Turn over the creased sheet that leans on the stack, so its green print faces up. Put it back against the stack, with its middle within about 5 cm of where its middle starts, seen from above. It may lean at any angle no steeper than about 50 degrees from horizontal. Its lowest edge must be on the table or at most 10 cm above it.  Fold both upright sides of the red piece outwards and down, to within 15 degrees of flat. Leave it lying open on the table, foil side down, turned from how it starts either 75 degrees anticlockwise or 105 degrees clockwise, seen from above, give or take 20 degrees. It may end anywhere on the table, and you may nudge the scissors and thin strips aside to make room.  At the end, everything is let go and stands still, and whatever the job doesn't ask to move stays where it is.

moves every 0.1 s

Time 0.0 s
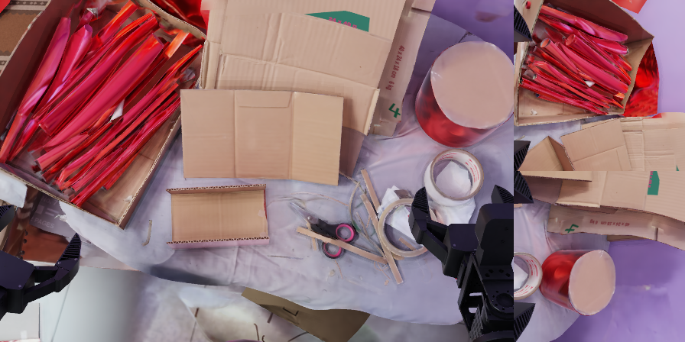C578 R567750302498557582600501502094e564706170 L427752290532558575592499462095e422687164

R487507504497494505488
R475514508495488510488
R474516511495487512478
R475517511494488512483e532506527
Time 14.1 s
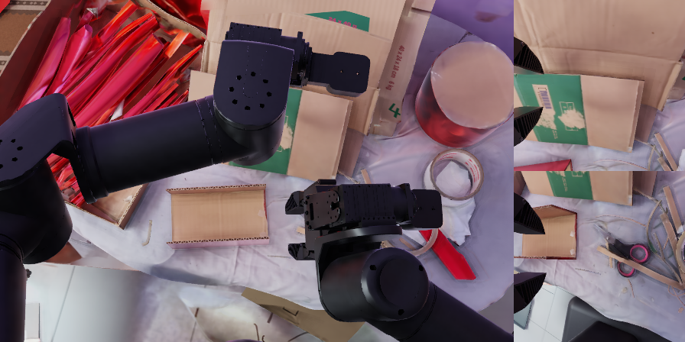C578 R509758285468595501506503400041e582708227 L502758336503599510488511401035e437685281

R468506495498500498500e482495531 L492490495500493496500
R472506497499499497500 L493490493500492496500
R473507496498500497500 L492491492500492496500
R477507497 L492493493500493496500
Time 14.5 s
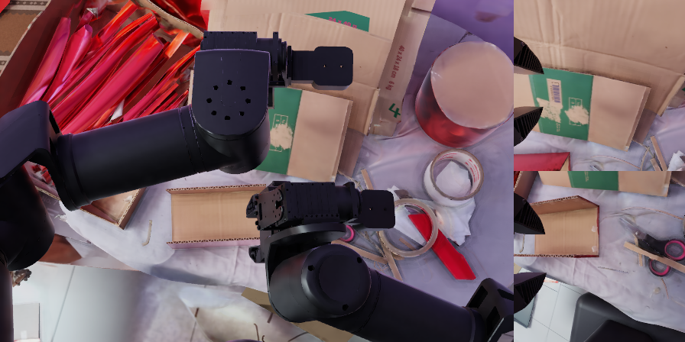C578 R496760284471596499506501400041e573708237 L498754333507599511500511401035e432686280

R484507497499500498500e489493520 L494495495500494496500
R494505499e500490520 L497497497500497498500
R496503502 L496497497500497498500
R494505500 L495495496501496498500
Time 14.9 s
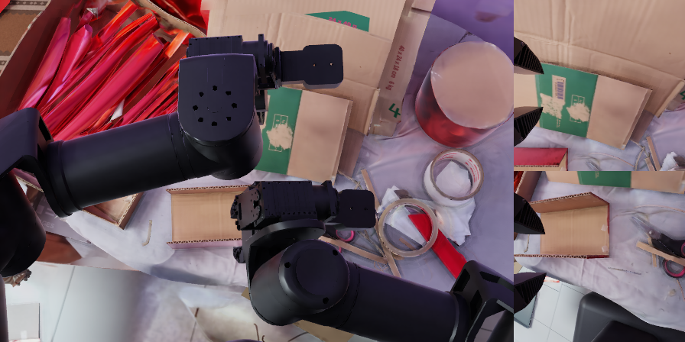C578 R491761284471596498507500400041e570706242 L497753332510599512506512401035e430688278

R493506497 L494496497501495498500
R496506498e499493512 L497497497500496498500e498508493
R497506499e501492514 L496497497500497498500e499508492
R499503502 L498499495499498498500
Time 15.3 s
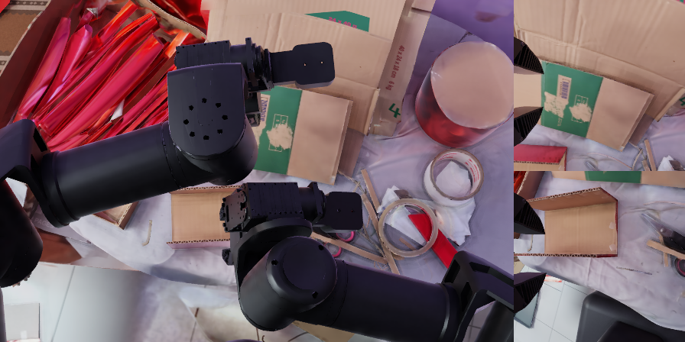C578 R488762283471596498507500400041e568705244 L495751331512598514511512401035e428690275

R501503500e500497505 L498499498e500505496
R501504499 L498498499500498499500
R502504500e500499502 L499500497e501505495
R503504499e501499502 Le502506495
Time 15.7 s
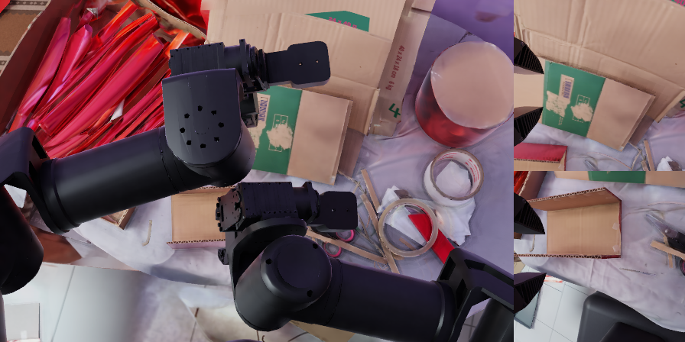C578 R487762283471596498507500400041e566705245 L494750330513598514513512402035e428692274

R505504499e502499502 Le504506496
R502504499 L499500498499499499500
R502504499e500499502 Le502504496
R502504499
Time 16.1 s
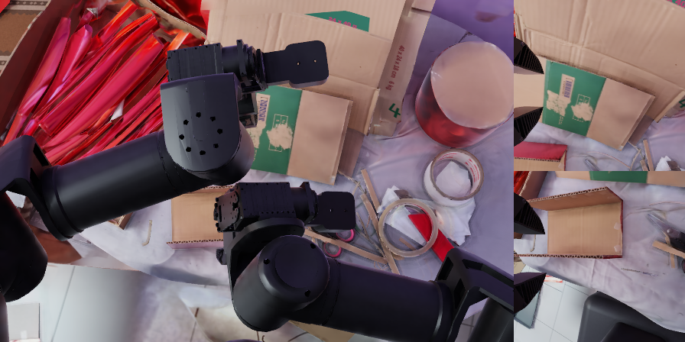C578 R486762283471596498507500400041e566705245 L494750330513598514514512402035e429694272

R504504499
R504504499
R504504499
R504504499
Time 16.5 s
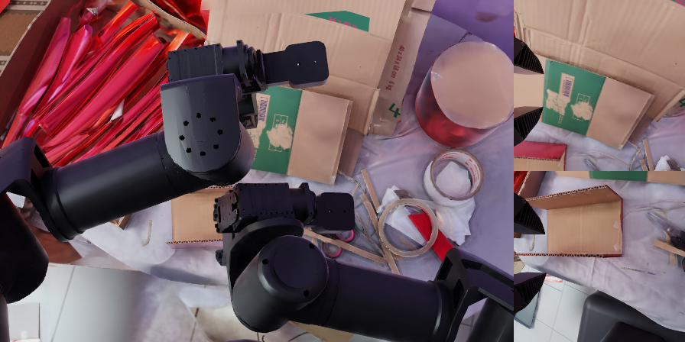C578 R486763283471596498507500400041e566705245 L494750330514598514514512402035e429694272

R504502500
R503501500
hold
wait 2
R500500500500500500496
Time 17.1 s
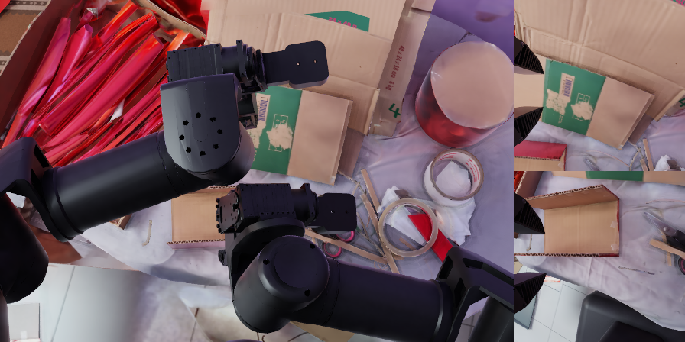C578 R487763283472596498506500400041e566704245 L494750330514598513514511402035e429694272

hold
hold
hold
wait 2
R499510500500500502500 L485500498501494497493
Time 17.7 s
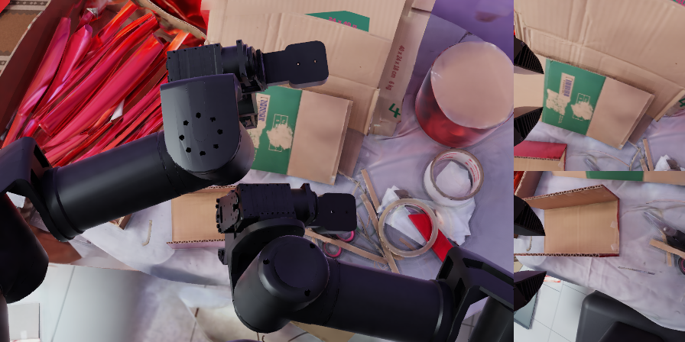C578 R486764283471596499507501400038e566705245 L493750330514598514515512402035e428695271

R497520499500501505500 L470500496501488494493
R499522497498501504500 L469501496500489495494
R498520497498501504493 L476501493500488493492
R496521500499501504493 L477501491501485491493
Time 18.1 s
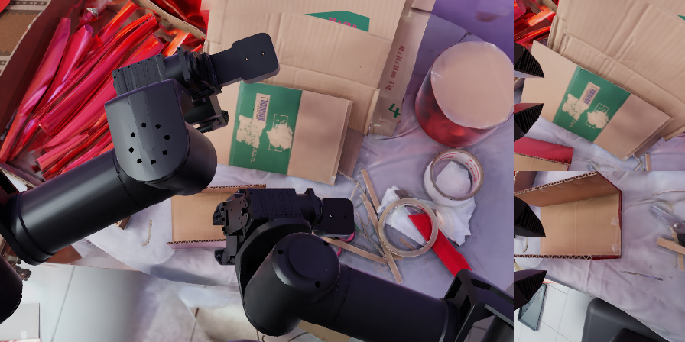C578 R485772283465594498506501400034e567708239 L482750329520596518534510406026e420699262

R497520497499501502486 L478504485501483491493
R497515498499501500489 L481505481501483491500e500524457
R496506498499500500471 L485507478501484491495e506526452
R498501500500500500475 L488509474500484490500
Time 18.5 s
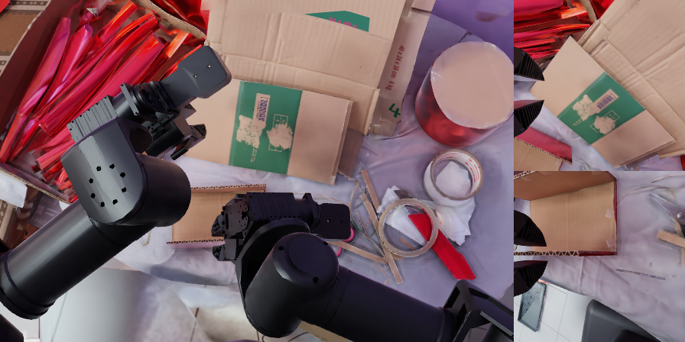C578 R484777283465594498505500400009e566709236 L474752322528593525556506417020e420708245

R499500500500500501485e503497506 L489507476500483491494
Re503497506 L490506479500483491500
L491506479501484491494e530517447
L490506479501483491500e536514444
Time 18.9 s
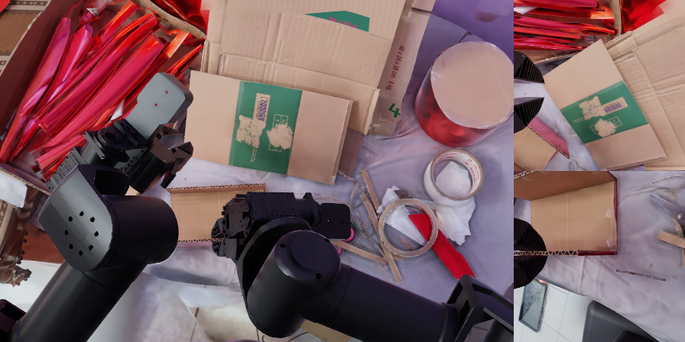C578 R484776283464593498505500400003e567708238 L470754314532588534574499433014e428714226

R502498497500492500497 L491509477500483490495
R505496495500484500497 L489506479501483491500
R509497497501482499497 L489506478500483491500
R508498497501482500497 L489506479500483491500
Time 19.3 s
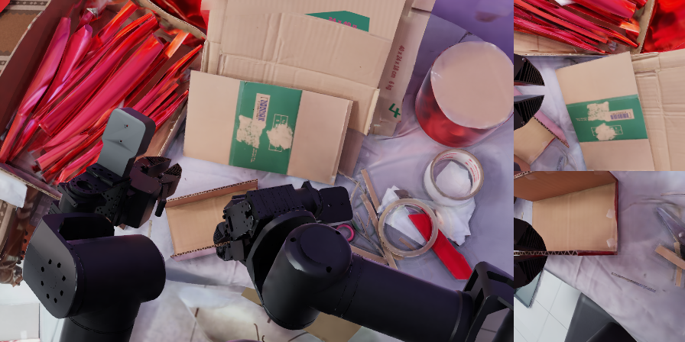C578 R485775280465593490527500404003e572706242 L467757306535583543587488453010e440715206

R508499497500482500497 L490506481501483491500
R510500498500483499497 L490504481501483491500
R508500499500483500497 L490504481501483492500
R508501499500482500497 L490504482501482492500
